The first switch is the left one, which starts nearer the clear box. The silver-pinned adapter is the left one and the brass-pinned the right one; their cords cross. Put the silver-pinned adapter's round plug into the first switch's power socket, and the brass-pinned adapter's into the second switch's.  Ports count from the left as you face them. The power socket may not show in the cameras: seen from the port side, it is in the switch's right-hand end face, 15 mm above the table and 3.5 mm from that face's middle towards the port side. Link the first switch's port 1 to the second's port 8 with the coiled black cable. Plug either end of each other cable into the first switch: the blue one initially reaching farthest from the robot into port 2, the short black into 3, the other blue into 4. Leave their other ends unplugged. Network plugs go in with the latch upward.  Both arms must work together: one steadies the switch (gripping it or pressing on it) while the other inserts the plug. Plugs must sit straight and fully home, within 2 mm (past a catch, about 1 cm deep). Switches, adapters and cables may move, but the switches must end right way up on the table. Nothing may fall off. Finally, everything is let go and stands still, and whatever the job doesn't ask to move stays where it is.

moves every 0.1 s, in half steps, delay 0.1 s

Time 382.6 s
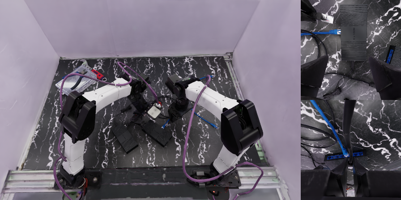C557 R529694345503600502563500423010 L501693342555572457437503423086

L489490483486500500500
L492490486487498499500
L493490488487498499500
L494492490489498497500
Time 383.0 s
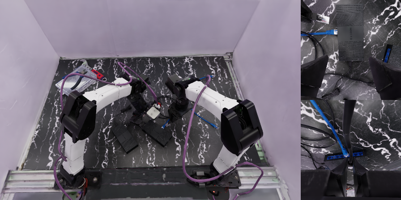C557 R529694345503600502563500423010 L500693341554571455435501424086

L500492493491498496500
L503494493492498495500
L504496495495500496500
L503500498
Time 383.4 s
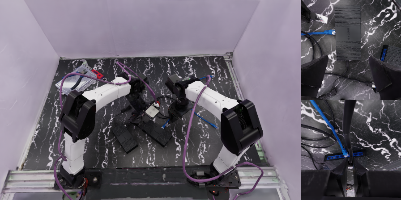C557 R529694345503600502563500423010 L499692340555569453436499423086

hold
hold
hold
hold
